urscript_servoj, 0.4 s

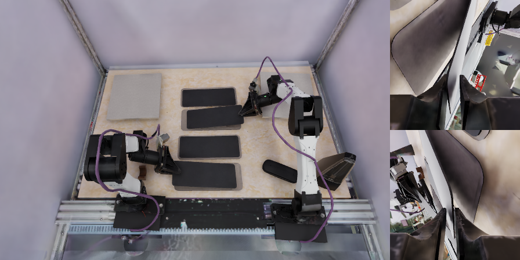R joints 7 147 114 -53 -64 5, 436 -99 39, -8 90 -43, 1 -43 -90, 11. L joints 6 87 25 -35 65 7, 133 167 58, 2 -91 -42, 5 -42 91, 13. Camera -190 39 984, 48 7 -87, 7 -100 -4
servoj([0.1166, 2.5602, 1.9879, -0.9301, -1.1200, 0.0868]) # right
rq_move(222) # right
servoj([0.0987, 1.5240, 0.4323, -0.6180, 1.1291, 0.1210]) # left
rq_move(217) # left

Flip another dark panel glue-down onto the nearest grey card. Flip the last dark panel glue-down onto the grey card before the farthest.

servoj([0.1747, 2.4908, 2.0178, -0.9684, -0.8888, 0.1544]) # right
rq_move(217) # right
servoj([-0.0383, 1.3040, 0.4379, -0.5771, 0.9020, -0.1767]) # left
rq_move(200) # left
